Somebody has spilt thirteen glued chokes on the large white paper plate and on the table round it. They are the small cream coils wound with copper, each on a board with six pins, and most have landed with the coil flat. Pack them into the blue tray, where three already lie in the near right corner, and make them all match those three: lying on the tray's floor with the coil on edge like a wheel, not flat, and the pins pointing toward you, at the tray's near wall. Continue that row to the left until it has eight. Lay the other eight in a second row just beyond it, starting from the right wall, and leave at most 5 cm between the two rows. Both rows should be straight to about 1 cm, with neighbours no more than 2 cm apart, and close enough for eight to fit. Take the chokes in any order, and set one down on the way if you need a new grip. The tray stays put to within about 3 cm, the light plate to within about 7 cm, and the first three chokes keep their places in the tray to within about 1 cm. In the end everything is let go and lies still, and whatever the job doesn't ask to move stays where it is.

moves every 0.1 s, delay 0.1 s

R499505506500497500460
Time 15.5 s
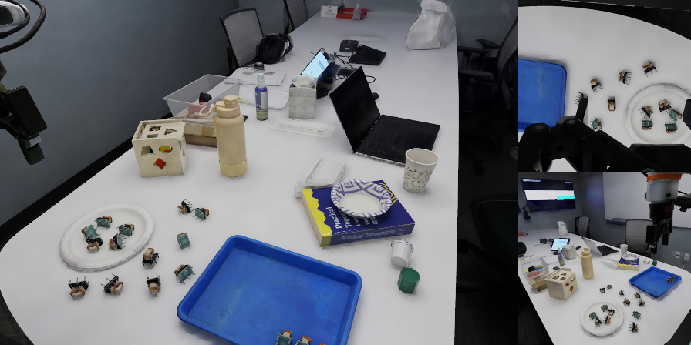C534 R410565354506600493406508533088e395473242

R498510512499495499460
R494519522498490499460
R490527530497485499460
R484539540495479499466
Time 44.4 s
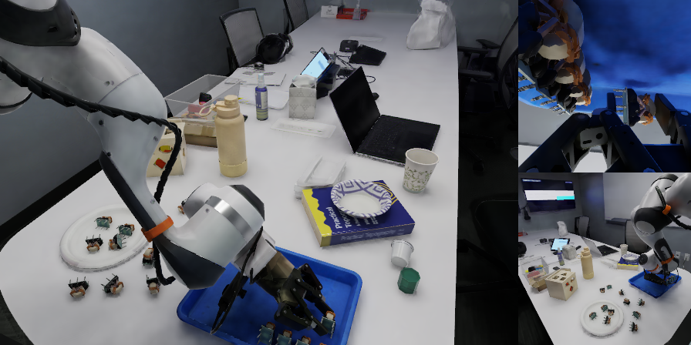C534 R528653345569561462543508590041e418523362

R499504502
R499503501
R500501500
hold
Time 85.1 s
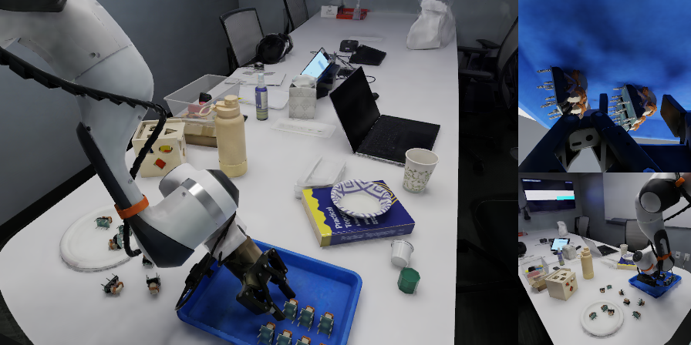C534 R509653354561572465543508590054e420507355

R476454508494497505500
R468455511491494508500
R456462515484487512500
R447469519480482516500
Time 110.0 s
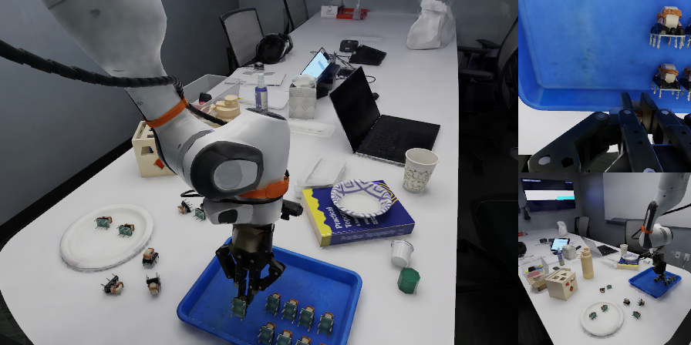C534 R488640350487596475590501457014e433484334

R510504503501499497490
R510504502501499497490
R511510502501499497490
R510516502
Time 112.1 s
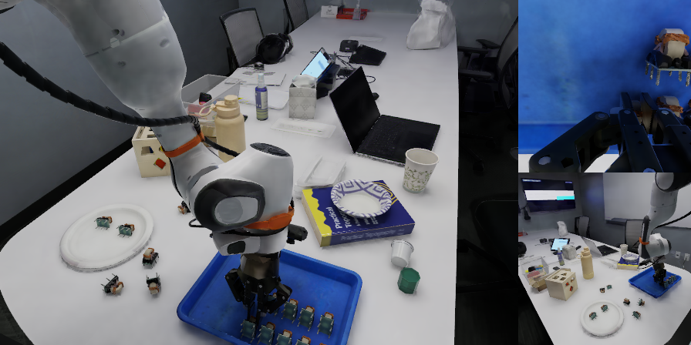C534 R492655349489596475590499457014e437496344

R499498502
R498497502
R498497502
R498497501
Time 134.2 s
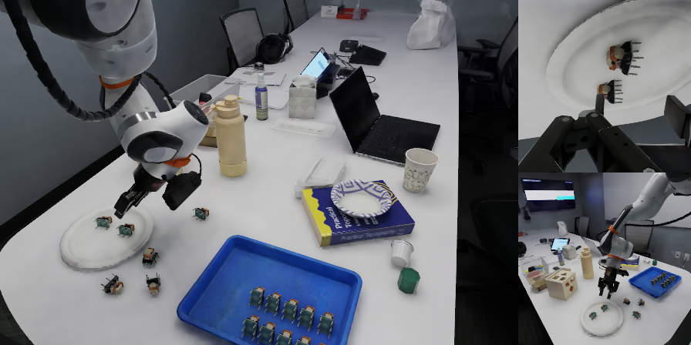C534 R409641419437577504472481406060e446499341

R499505502
R499502501
hold
R500498499
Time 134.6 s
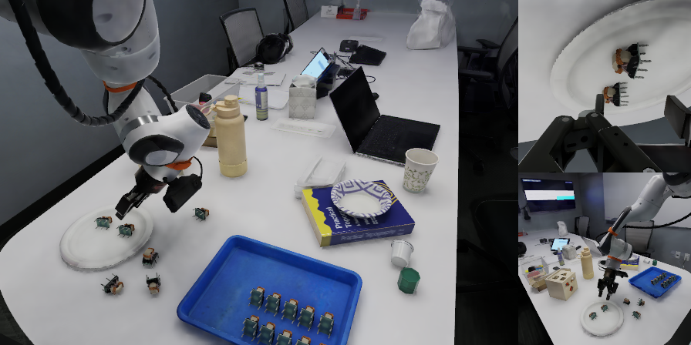C534 R409643420436577504471481406060e446501343

R501497498
R501497498
R501497497
R500497498
R500497498
R500497498
R500497498
R500505500
R500513502502499499500
R498522502
R495530502
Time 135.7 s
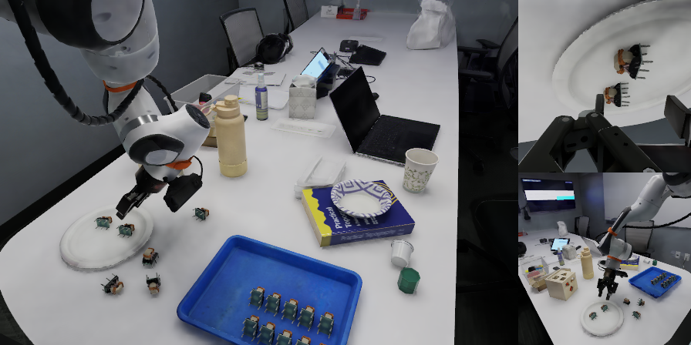C534 R409643420437577504471481406060e446502343

R493536503
R492538505
R492533502501501500500
R493527498500501500500
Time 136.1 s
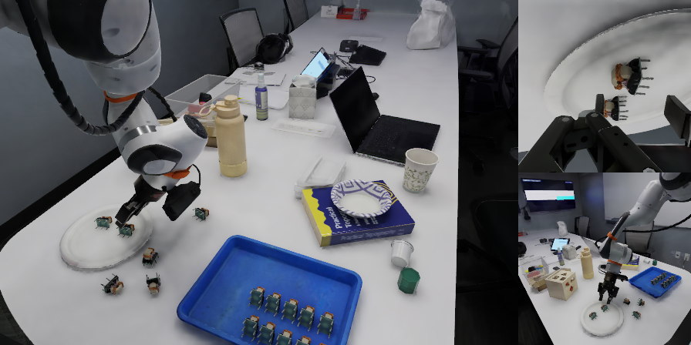C534 R407650418437577503472481406060e446505345

R495520499
R498514502
R499511505
R500510505
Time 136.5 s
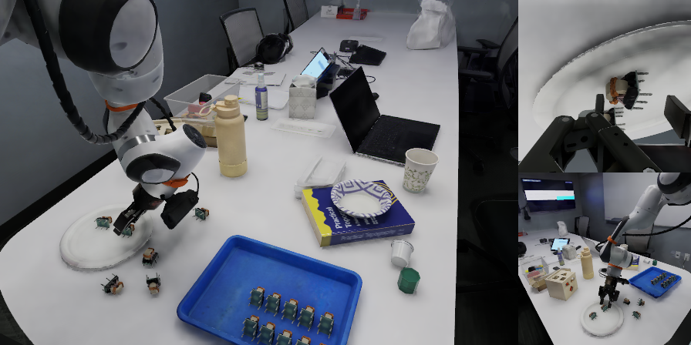C534 R405653417436577502472480406060e447508346

R500510505
R499509505
R498507504
R498504503
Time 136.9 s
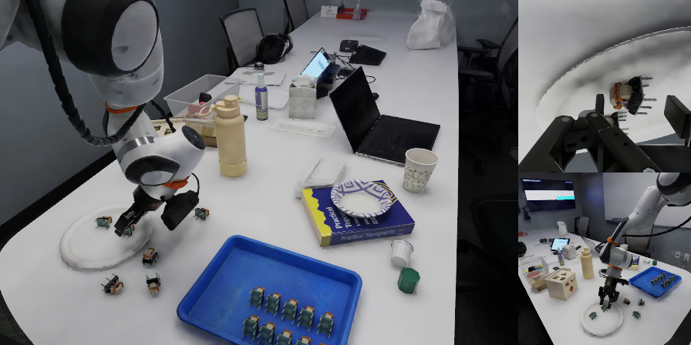C534 R406655417437578503471481406060e447509347

R499501502500500500460
R500499501500500500460
R500498501500500500460
R500498500500500500460
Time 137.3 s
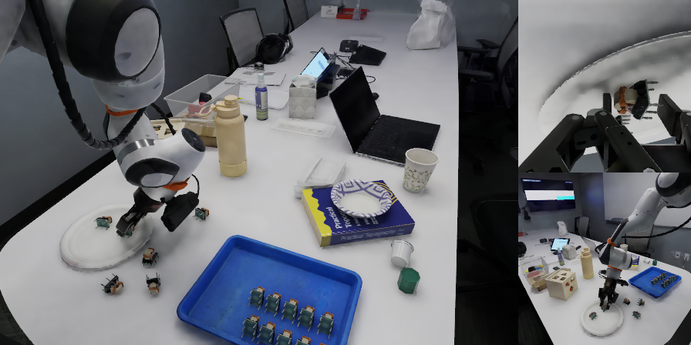C534 R405656418437577504471481406044e447510347

R499498499500500500460
R499499499500500500460
R498486492498500501460
R497474486496500502490
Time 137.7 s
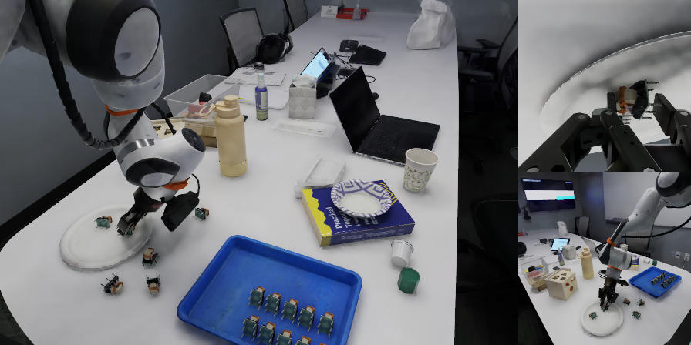C534 R406656418437578504471481406040e447510347

R497464484496500502490
R498456482496500501490
R499455484496500501490
R500458485496501501490
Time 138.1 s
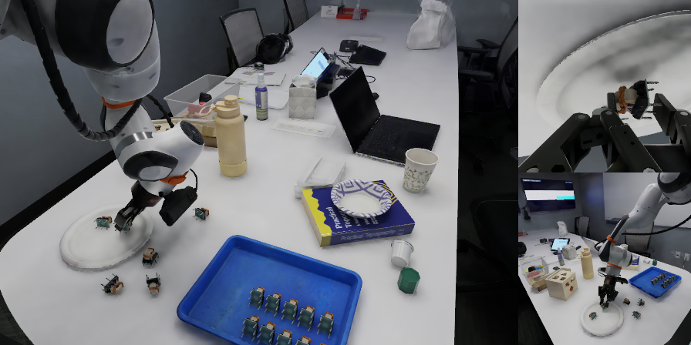C534 R405651418437577503472481406040e446506346

R501472493498501501490
R502486500500502500490
R501493498
R501496496
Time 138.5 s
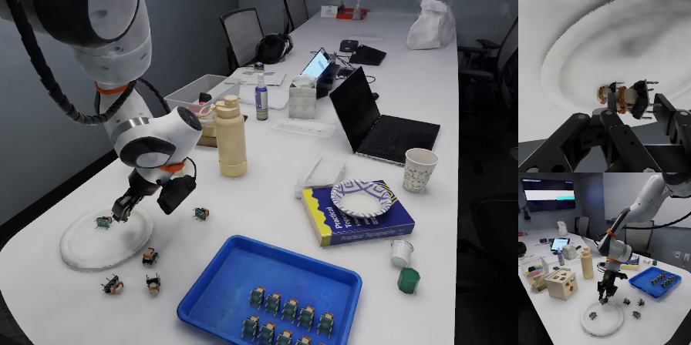C534 R405644419437578504472482406040e444501343

R501496496
R501496496
R501496496
R501496496
R500497496
R500497496
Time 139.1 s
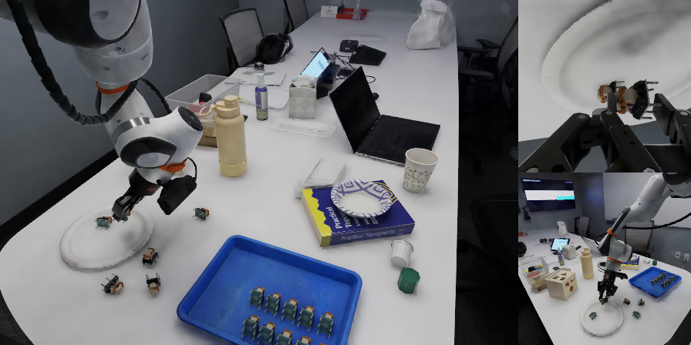C534 R405644419437577504471482406040e445501343

R500498497
R500498498
R500498499
hold
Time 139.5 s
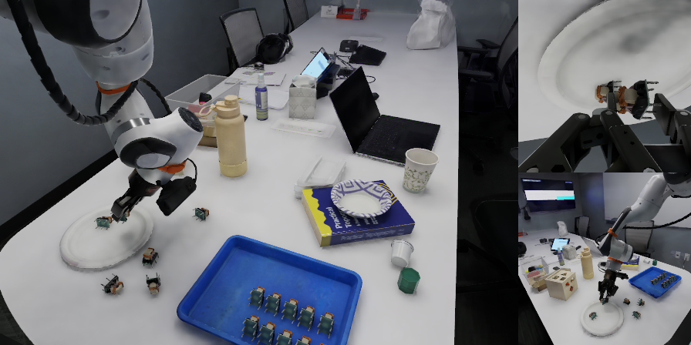C534 R405643418436577504471481406040e445501343

hold
hold
hold
hold
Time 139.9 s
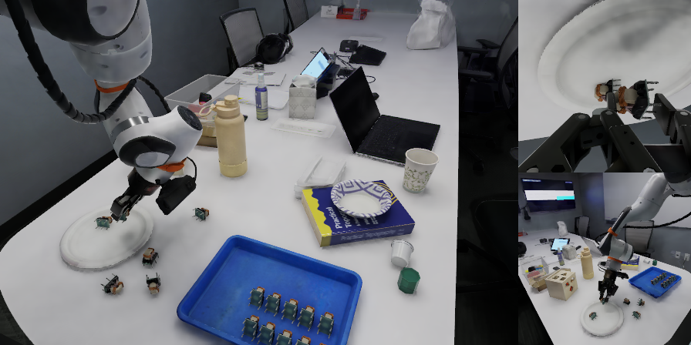C534 R405643418437577504471481406040e445500342

hold
R506497493496498496490
R512493485492496493490
R525487476486494486490
R535481469481492480490
R549475462476490472490
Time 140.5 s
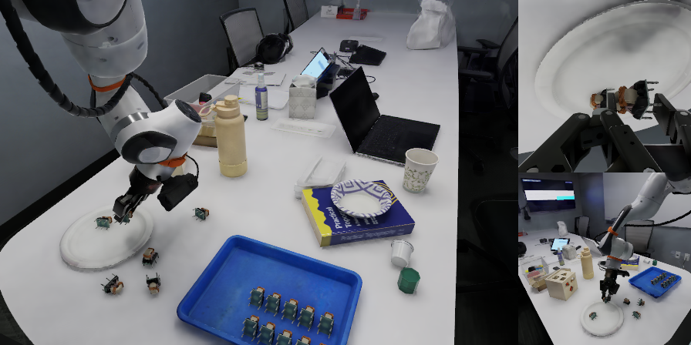C534 R409642415443582497471476407040e442497342

R559471458472489466490
R569472455472490461490
R576474456472491458490
R581481454476491456490
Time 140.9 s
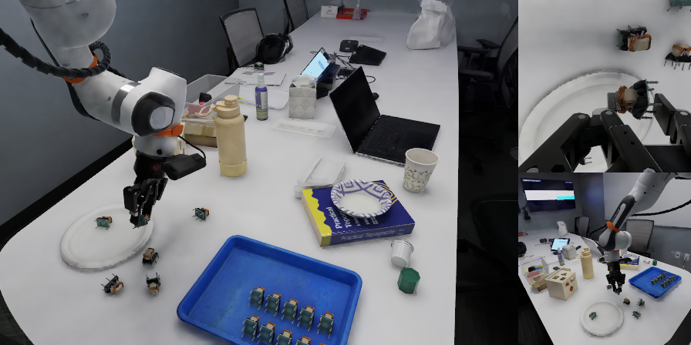C534 R427635402475592470470463412040e429489341

R584487452480491455490
R586500454486491456490
R586509455492491457490
R584515456497491459490
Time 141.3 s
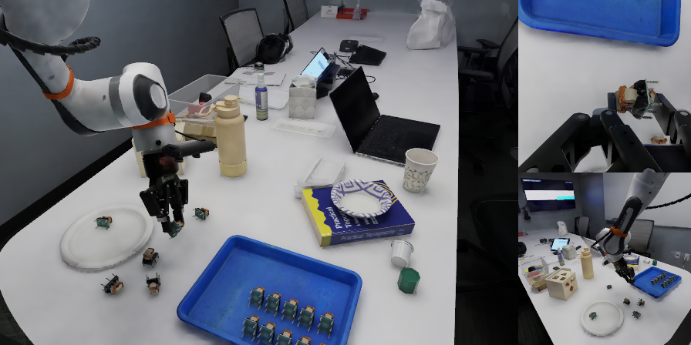C534 R455632387525584452459465416040e419487341

R582521460501490461490
R571524465503490466490
R562525469504490471490
R546520473504493478490
